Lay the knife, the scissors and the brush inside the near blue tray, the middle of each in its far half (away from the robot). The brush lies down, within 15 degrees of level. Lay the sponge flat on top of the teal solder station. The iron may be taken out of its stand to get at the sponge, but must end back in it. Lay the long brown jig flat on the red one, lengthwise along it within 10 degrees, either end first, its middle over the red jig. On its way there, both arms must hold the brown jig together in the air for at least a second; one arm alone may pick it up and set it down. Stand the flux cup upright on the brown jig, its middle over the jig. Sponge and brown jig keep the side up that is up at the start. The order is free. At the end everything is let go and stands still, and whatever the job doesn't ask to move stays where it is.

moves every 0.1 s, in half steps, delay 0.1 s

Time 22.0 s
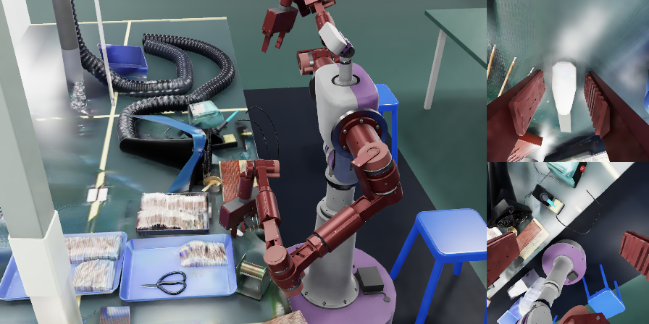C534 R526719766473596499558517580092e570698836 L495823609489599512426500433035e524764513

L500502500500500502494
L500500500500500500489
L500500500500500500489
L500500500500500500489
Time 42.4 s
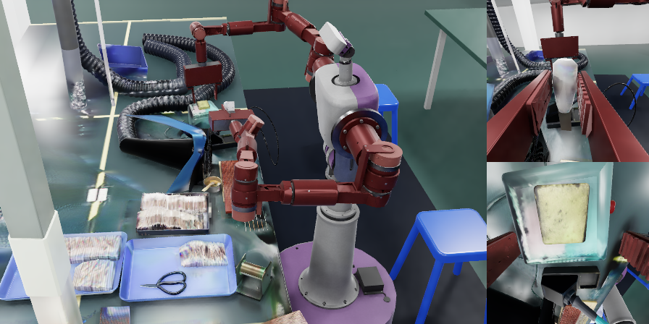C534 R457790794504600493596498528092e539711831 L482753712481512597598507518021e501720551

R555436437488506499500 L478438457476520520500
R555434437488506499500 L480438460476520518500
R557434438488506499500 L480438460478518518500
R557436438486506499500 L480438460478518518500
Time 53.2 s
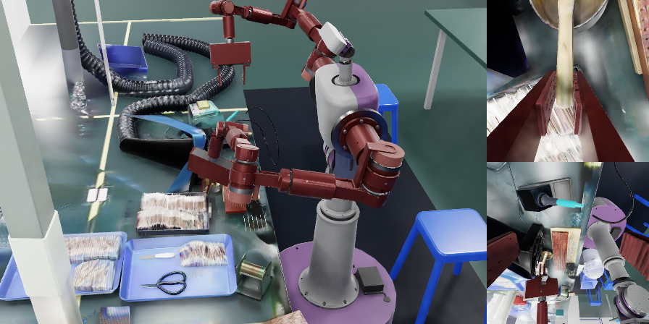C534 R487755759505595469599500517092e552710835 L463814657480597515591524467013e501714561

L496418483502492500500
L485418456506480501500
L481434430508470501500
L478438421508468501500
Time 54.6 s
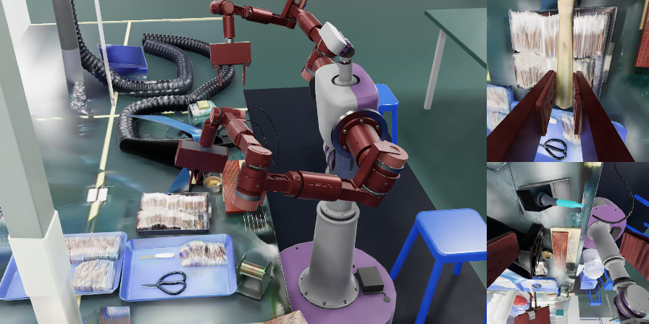C534 R487755759505595469599500517092e552710835 L456784629473595514596526510014e507700534

L489508487506482499500e498530482
L484514478508474499500e499544474
L481520470512466497500e499558468
L476524461515458496500e504568460
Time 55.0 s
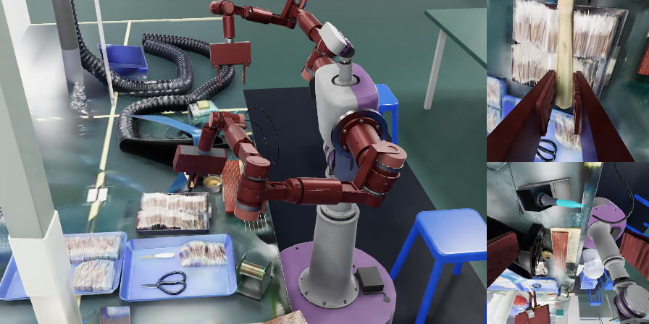C534 R487755759505595469599500517092e552710835 L454786627471594516593524527014e507707530

L471530449515452496500e508576459
L472536441514448497500e513582455
L471540429516444498500e519586454
L472544419517440496500e527588453
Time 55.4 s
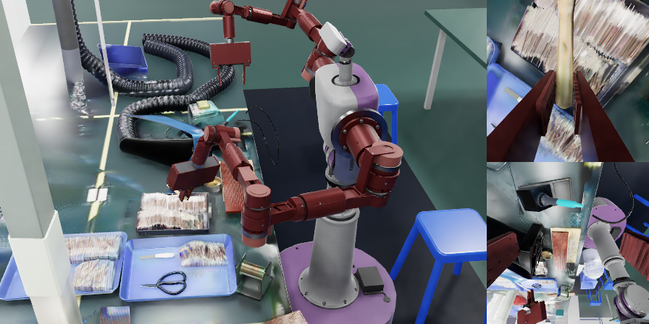C534 R487755759505595469599500517092e552710835 L447792615467593515576517563014e509723521

L473546411514438497500e531586455
L480548405512440497500e537582458
L484550402512440497500e540576460
L490550402510442499500e542568462
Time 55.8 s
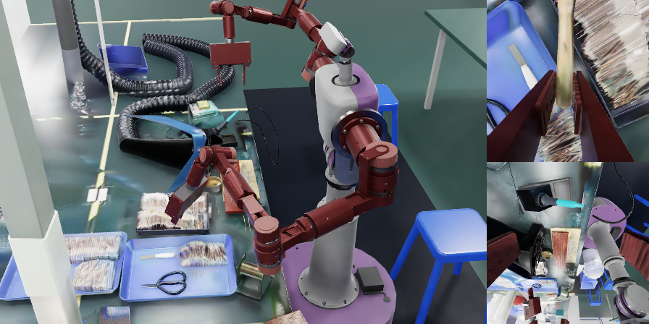C534 R487755759505595469599500517092e552710835 L442803593463592508533506594014e517742510

L496546405508448501500e542558466
L499540415506456501500e539548472
L502532428504464500500e532538479
L504524446502472500500e524526484
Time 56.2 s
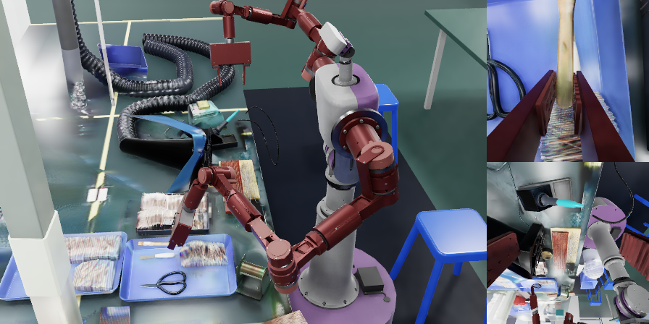C534 R487755759505595469599500517092e552710835 L441810577461592500502501600014e524752505

L503514468502484500500e515516492
L501506488e506506497
hold
hold
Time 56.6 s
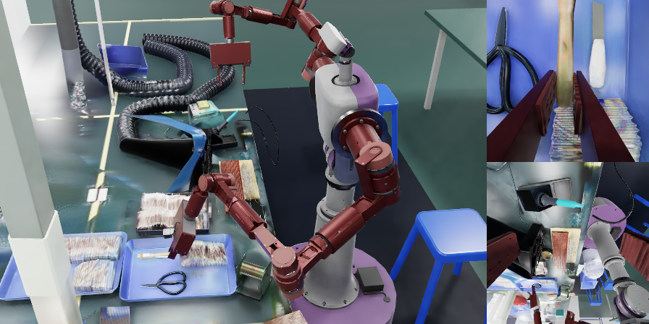C534 R487755759505595469599500517092e552710835 L441813571461592497492500600014e527756503

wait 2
L500512502
L500524502
L502528500
L500528500
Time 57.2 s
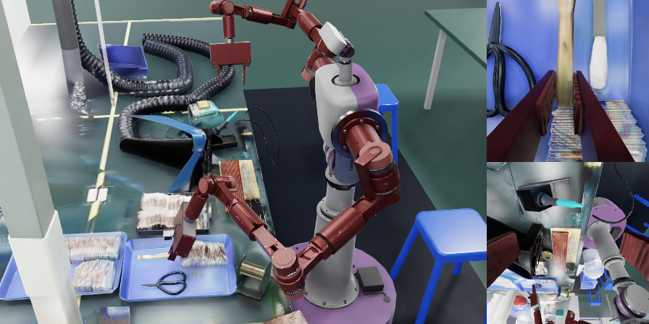C534 R487755759505595469599500517092e552710835 L441816571460592497492500600014e527757503

L500528500
L500518500
L500510500
L500508500
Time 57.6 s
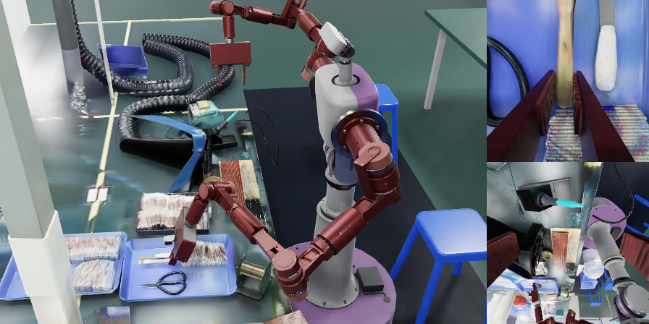C534 R487755759505595469599500517092e552710835 L441820571461592497492500600014e528759503

L502504500498500498514
L500500500498500498513
hold
hold
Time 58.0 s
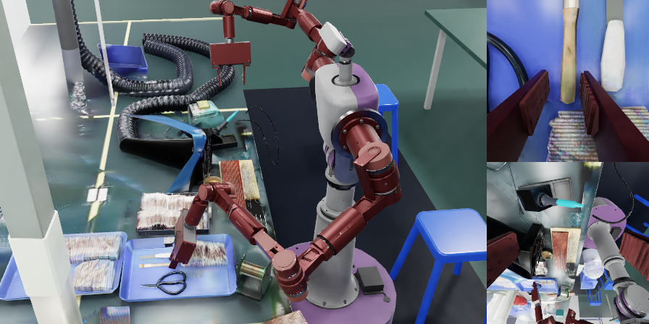C534 R487755759505595469599500517092e552710835 L441822570462592496491501600027e528759503

hold
hold
L507458495500498500540
L513414487500496498540
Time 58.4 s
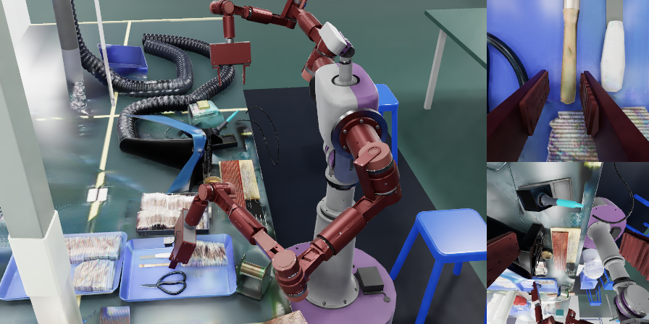C534 R487755759505595469599500517092e552710835 L442820570462592496491501600038e528758503

L525402474502494496540
L534408459503490494526
L537412458503488492508
L537412458503488492500
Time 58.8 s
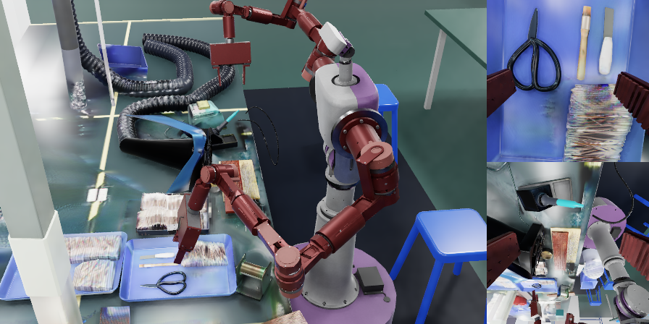C534 R487755759505595469599500517092e552710835 L448801564466594495486500599091e528751499

L521450476500494496500
L505488494
hold
hold
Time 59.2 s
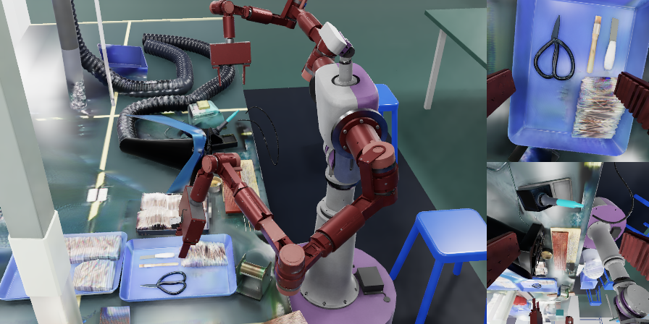C534 R487755759505595469599500517092e552710835 L451791559468595494481500598091e531747494

hold
L505504490e509502491
L518520462502496498500e533508469
L540540424507492495500e568514445
L564554394507490491500e603514424
L588562373507488491500e629508417
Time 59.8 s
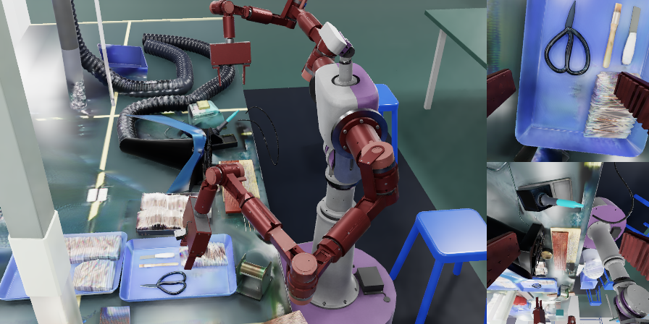C534 R487755759505595469599500517092e552710835 L458797548471596496478498598091e540748488

L607560361505486490500e656496416
L623552360503484490500e665480427
L635542365501484490500e673464440
L635530380499486492500e665448457
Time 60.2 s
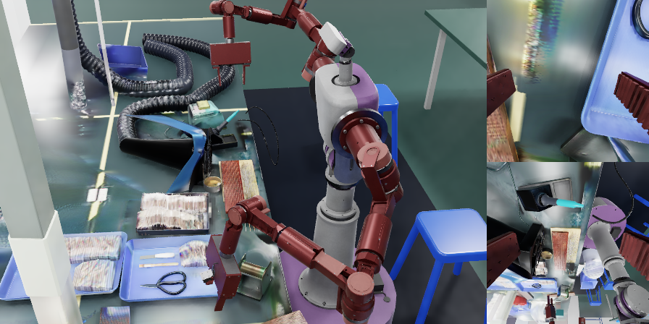C534 R487755759505595469599500517092e552710835 L481809520478597497468496595091e571746472

L627516399497488494500e647440475
L609506419497490494500e622440489
L583500442497494494500e587450497
L550498469e550468501
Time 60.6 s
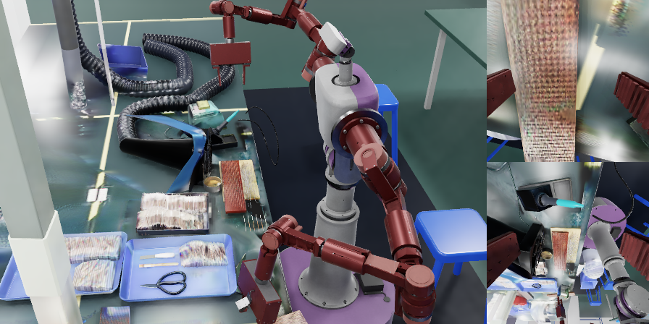C534 R487755759505595469599500517092e552710835 L506812500483598494461499592091e599735466

L520498486e520488500
L504500496
hold
hold
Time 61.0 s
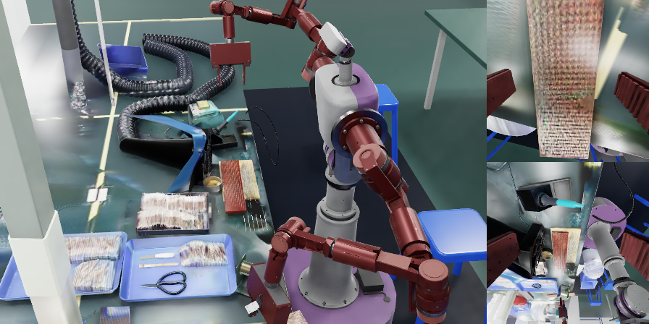C534 R487755759505595469599500517092e552710835 L511812498484599494461500592091e605732466

hold
L498510498498498500500
L494520497
L494524495
L494524495
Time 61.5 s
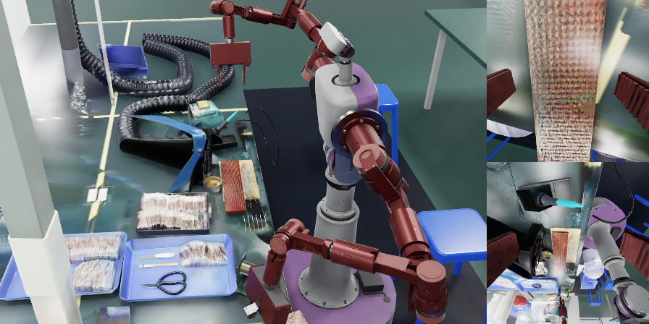C534 R487755759505595469599500517092e552710835 L510814498484598493460500592091e604732466

L496524498
L496524498
L496524498
L496524498
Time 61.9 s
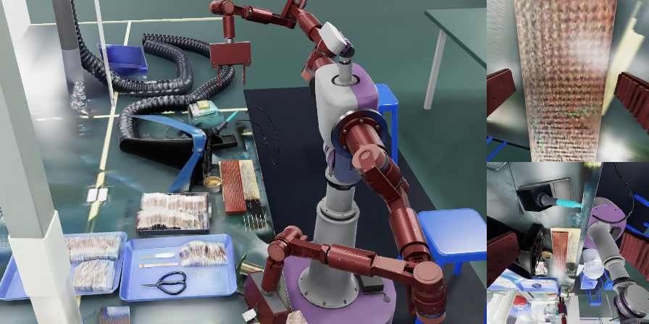C534 R487755759505595469599500517092e552710835 L509819497484598493460500592091e603733466

L498518498
L498510498
L500504500500500500460
L500502500500500500460e502510500
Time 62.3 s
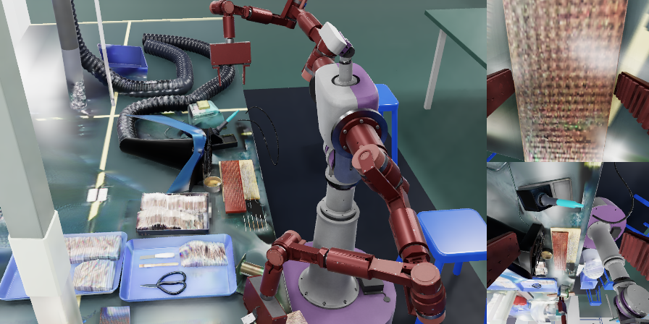C534 R487755759505595469599500517092e552710835 L508822496484598493460500592088e603734466

L500500500500500500460e502510500
L504502502500500500460
L500502500500500500460
L499456508
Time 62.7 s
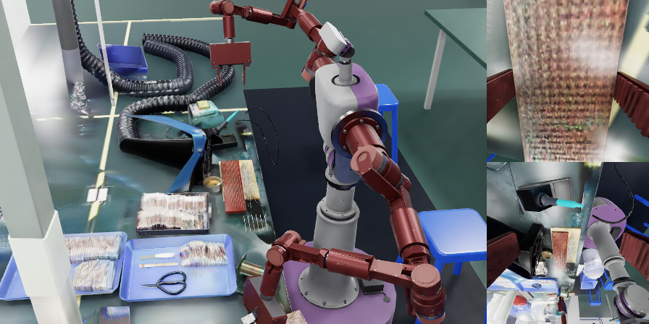C534 R487755759505595469599500517092e552710835 L508822496484598492460500592084e603735466

L500410520500504500490
L496402540500510502490
L494408554500514502490
L496410560500514500490
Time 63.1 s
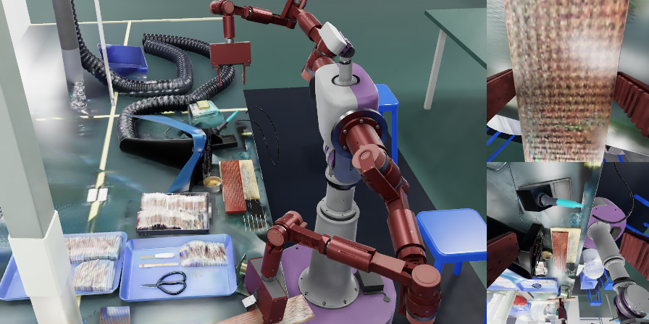C534 R487755759505595469599500517092e552710835 L509807502485599493464501593084e600736466

L494408560500514502490
L493408562500514502490
L495410562500514500490e412538513
L495412562502516500490
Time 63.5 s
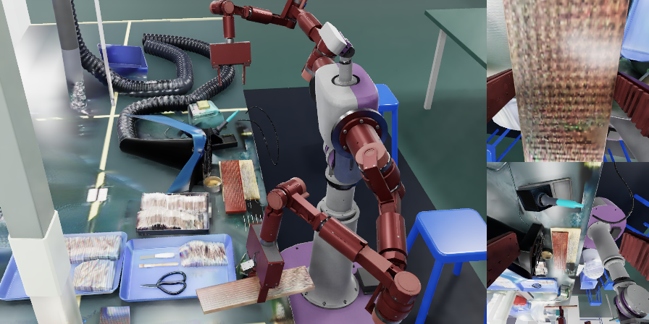C534 R487755759505595469599500517092e552710835 L508787515484599494474501597084e587741467

L493410562502516502490
L496448536500508502490
L497486510
hold
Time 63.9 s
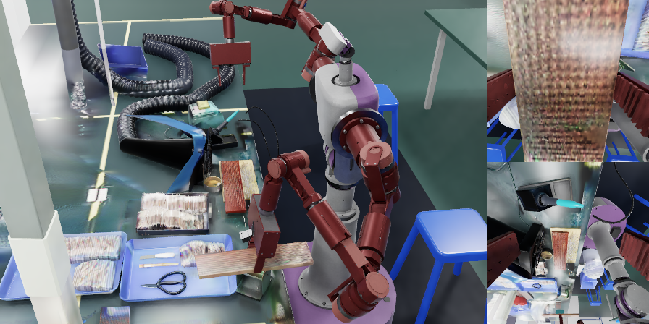C534 R487755759505595469599500517092e552710835 L507773525483598496483501599084e571744470

hold
hold
L495502510502504500490e494504503
L481510532504512498490e471508509
L463520564506526497490e444512520
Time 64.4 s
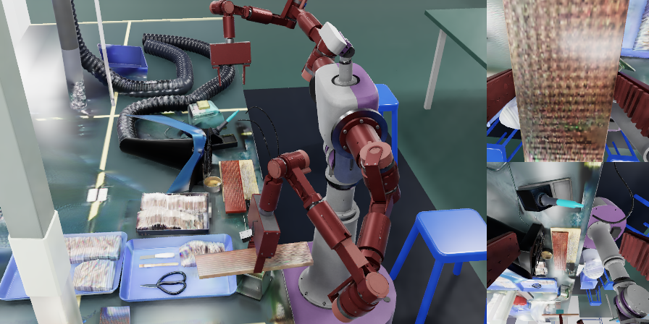C534 R487755759505595469599500517092e552710835 L506773526483599497485500599084e569744471

L449528599508538497490e418514534
L440534626508546497490e398516548
L442538653508556499490e385516564
L449538678508562499490e377514581
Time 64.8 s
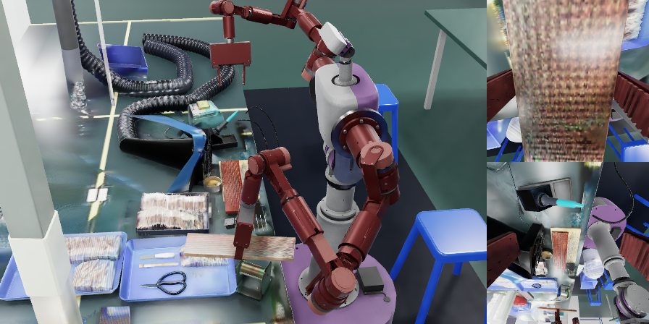C534 R487755759505595469599500517092e552710835 L495780549487599507516495599084e551747479

L461542697508568499490e371508599
L476542707506570501490e377502614
L496542709502570502490e384496628
L512542706502570504490e397492638
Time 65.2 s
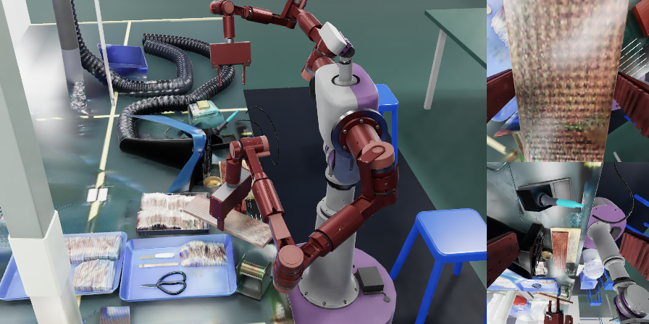C534 R487755759505595469599500517092e552710835 L488790591493598517563491577084e526748501

L527542696499568506490e415488640
L540542677497564508490e431484639
L548540656497558508490e448482629
L550536632497550506490e464484615
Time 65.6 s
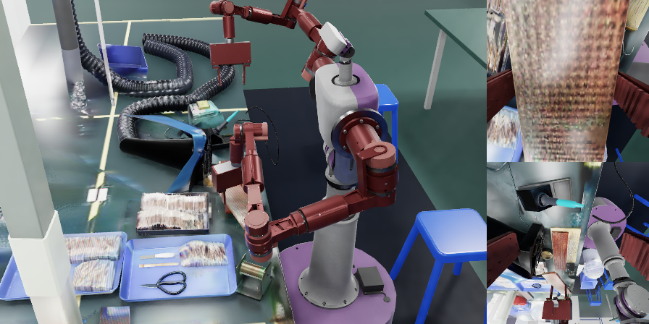C534 R487755759505595469599500517092e552710835 L494799631498598518593495537084e508745530

L545528605497540506490e476488596
L536522576499530506490e486490571
L524512543500516502490e494494540
L510504517e498500516
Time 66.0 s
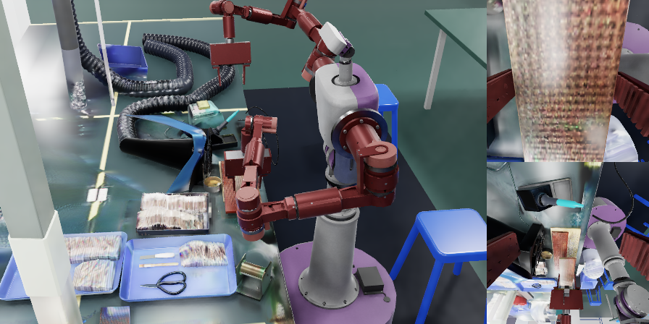C534 R487755759505595469599500517092e552710835 L503805651499599517599499510084e503742548

L501500506
hold
hold
hold
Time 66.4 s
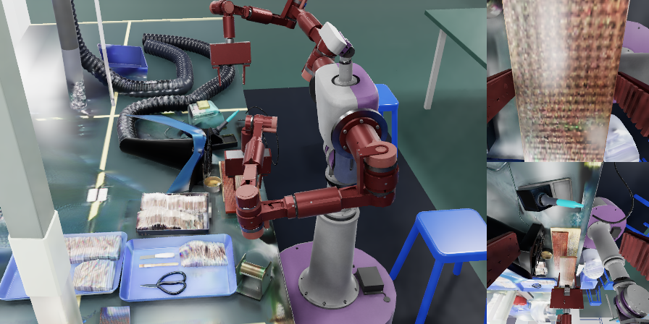C534 R487755759505595469599500517092e551709835 L502805652499599516600500510084e503742550

hold
R497502492e494498497
R489510471e481490494
R482518442498500502500e465482488
R477526415e452474481
R477534393498498504500e437464471
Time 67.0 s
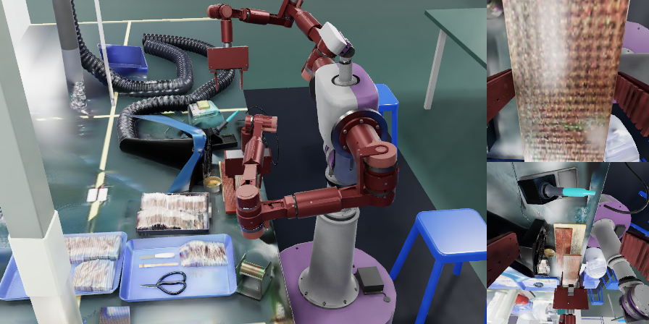C534 R484758751504595468599501516092e546707833 L502805652499599517600500510084e503742550

R483540378496498504500e432458463
R492548366496498502500e422452454
R505556362496498502500e420448443
R518560367496500500500e424446436
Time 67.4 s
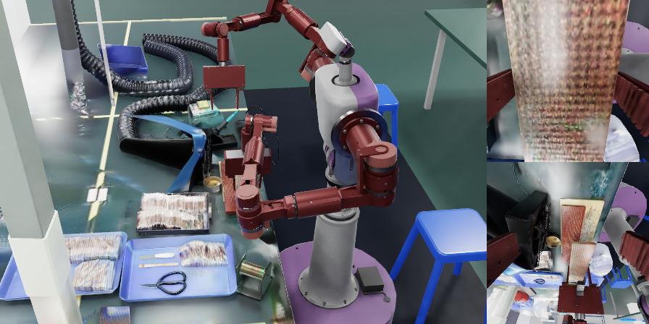C534 R481767724502594465599504516092e531698824 L502805652499599517600500510084e503742550

R529564376496500498500e429444428
R540566388494500497500e434444423
R546566404496502498500e444446422
R546562422498504498500e450450418
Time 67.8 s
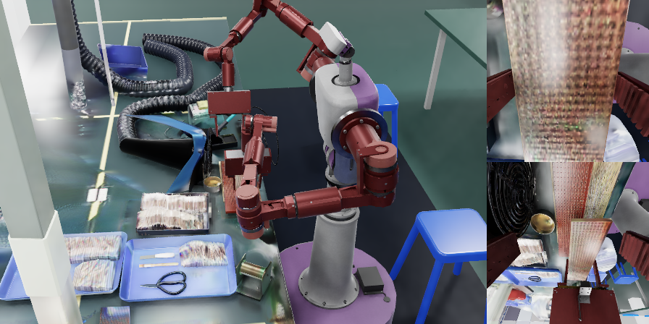C534 R487781697503592461599503514092e516686809 L502805652499599517600500510084e503742550

R545556436496502496500e458456423
R541550454498502496500e467464430
R534540467500504498500e476470441
R524528478e485478456
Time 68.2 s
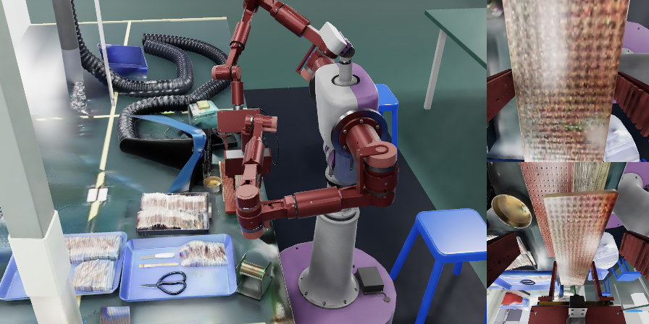C534 R497792685504591459599500510092e508678794 L502805652499599517600500510084e503742550

R515516490e493486475
R506506497e497494492
hold
hold
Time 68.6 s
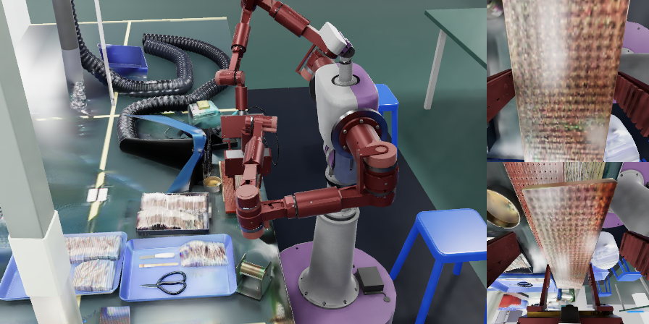C534 R499795683504591460600500510092e506675788 L502805652499599517600500510084e503742550

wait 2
R500510498498500498500
R498520496
R501524494e489488471
R501522494e492480461
R501522494
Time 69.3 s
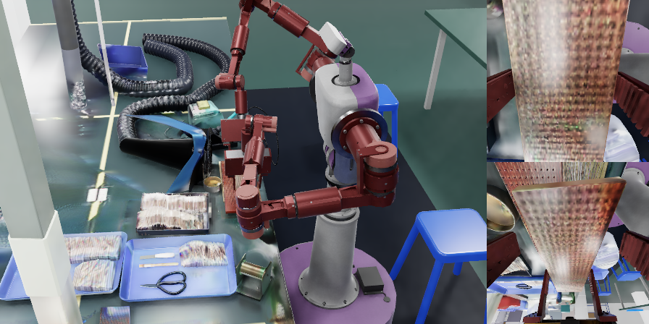C534 R500799682505591459600499510092e504675785 L502805652499599517600500510084e503742550

R501522492
R503522490
R503522490e491484457
R501514494e496476457
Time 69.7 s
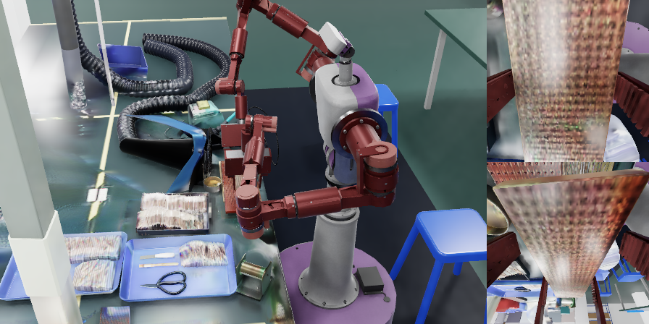C534 R500805680505591459599499510092e501674779 L502805652499599517600500510084e503742550

R500508498
R500504498500502498460
R500500498500500498460
R500500500500500500460e503494494
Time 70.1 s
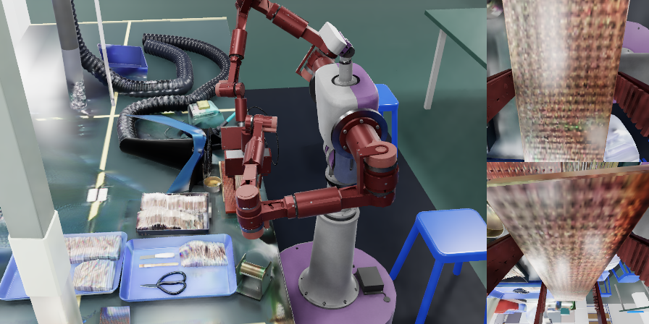C534 R500806679505591459599499510084e501672775 L502805652499599517599499510084e503742550

R500500500500500500460e503492492
R500500500500502500460
R497504510 L497504510
R494508519 L496508520
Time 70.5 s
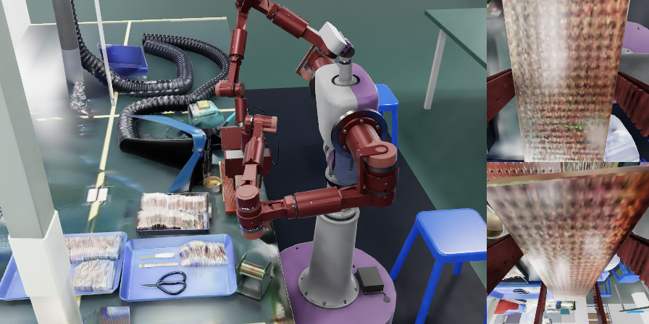C534 R500806680505591459599499510084e501672775 L502805652499599517600499510084e503742550

R493510523 L496508522
R494510521 L494508521
R494508521 L493510523
R493508523e505498511 L495510524
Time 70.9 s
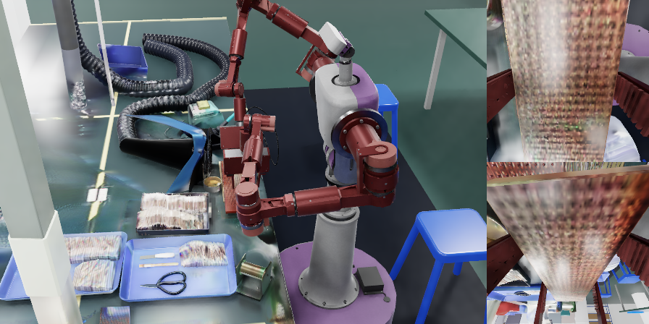C534 R498808684505591459599499510084e501673778 L501807657499599516600499510084e503742554

R493510523e505498511 L493510523
R493510523 L493510523
R492510521 L493508523
R492510521 L493508523
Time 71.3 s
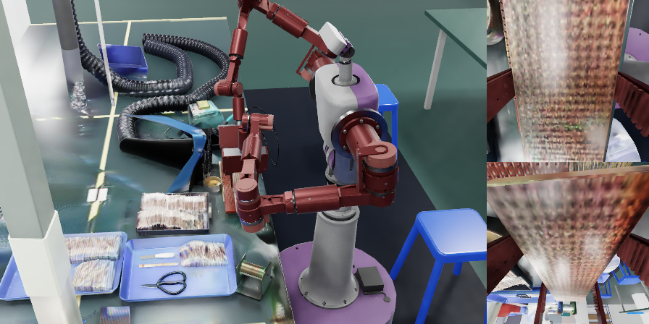C534 R497810689505591459599499510084e502674782 L500809662499599516600500510084e503743559

R493508523 L494510521
R493508523 L495510524
R493510523 L495510524
R494510521 L494510521
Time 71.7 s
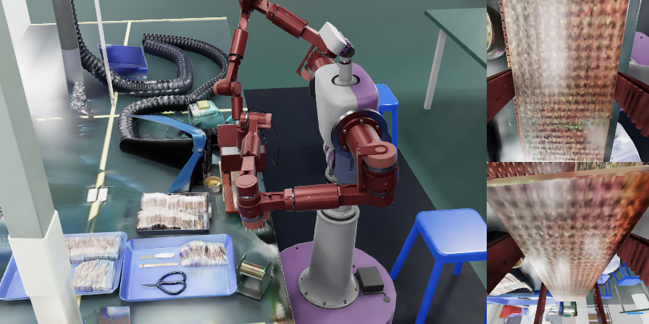C534 R495812695505591459599499510084e504677788 L498812667499599516600500510084e503743564

R494510521 L493508523
R493508523 L493508523
R495504513500500500514 L497506514
R498502502500500500509
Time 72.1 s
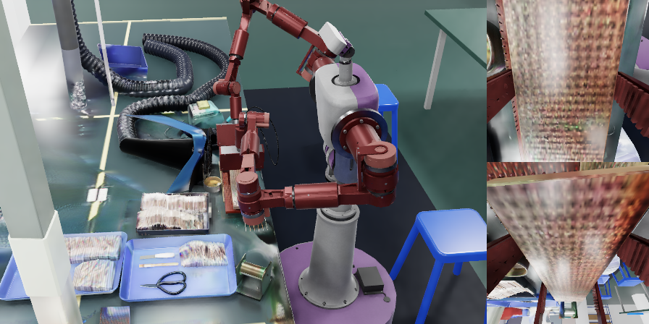C534 R494814699505591459599499510085e505679792 L497813671499599517600500510084e503744568

R500500500500500500505
hold
hold
hold
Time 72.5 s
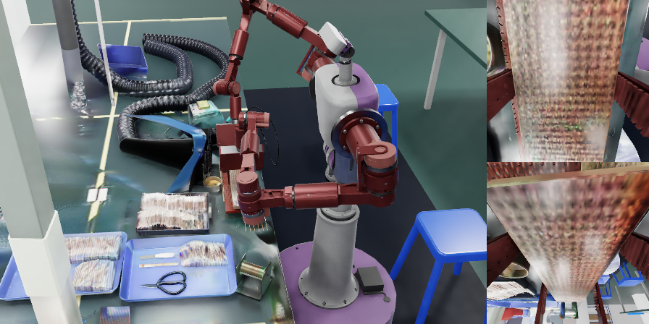C534 R494814699505591459600499509092e505679792 L497813671499599517600500510084e503744569

hold
R500490504 L500506500
R499480508 L500512500
R499476510 L491510505500500498490e500492504
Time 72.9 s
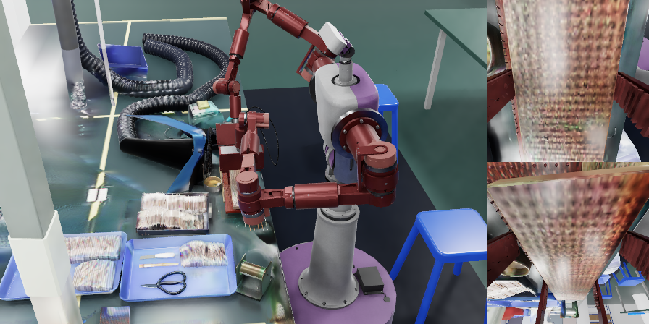C534 R494813699505591459600499509092e506679793 L497814672499599517600500510084e503744569

R499476510 L485506512501500494490e499490512
R497478510 L485506512501500494490
R497478510 L489508511501500494490
R497476510 L493508505
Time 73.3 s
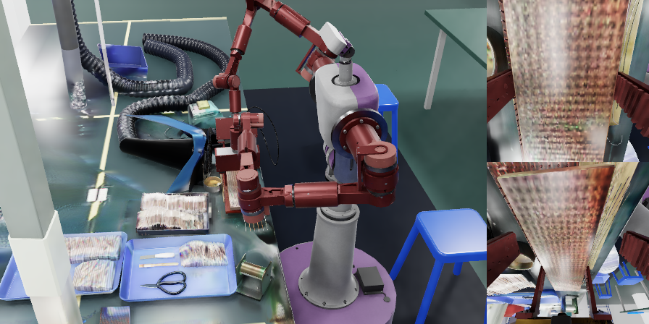C534 R493807702505591459600499509092e510677797 L493816674502599517599496510084e503743571

R499476510 L498508502
R499486506 L500504500500500500514
R500496502 L500500500500500500509
L500500500500500500505
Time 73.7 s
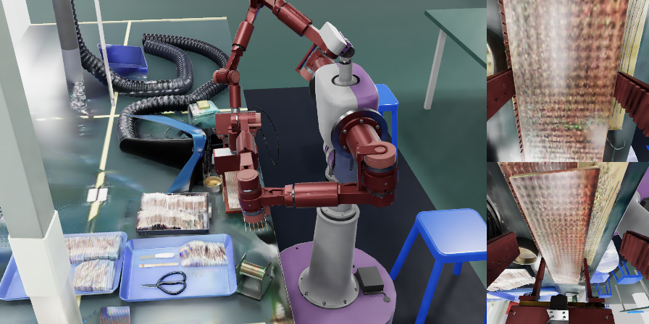C534 R493804703505591459600499509092e513676800 L493817674503598517599495510095e504744571

hold
hold
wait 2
R511478513 L496478498498510502500
R519454528 L492458495496518504500
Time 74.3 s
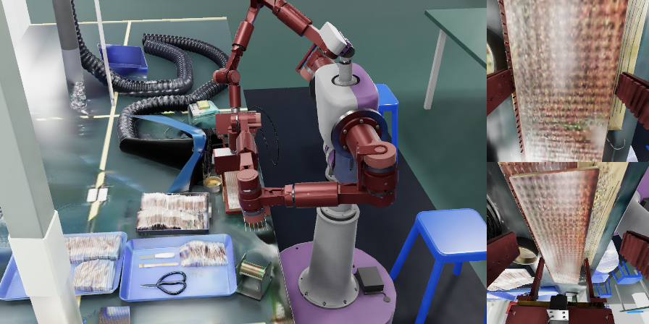C534 R494803704505591459600499509092e514676801 L493816674503599517600495508093e504743572

R512464521 L488466497495524506500
R505480511 L487482495495532508500
R505486507 L487488493493532507500e497468512
R505488507 L487490495493532505500e499466514
